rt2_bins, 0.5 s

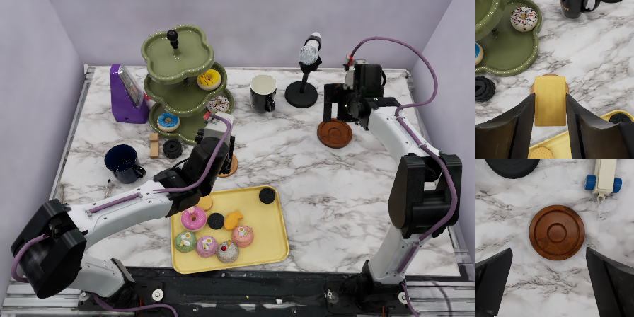R 477 -275 133, 71 4 -70, 6 -100 0, 86. L 331 64 171, 90 -21 -37, -23 -97 -3, 35. Camera -165 16 955, 51 0 -86, 1 -100 0

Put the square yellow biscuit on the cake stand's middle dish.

0 128 128 128 128 128 128 0 165 163 137 125 105 183 255
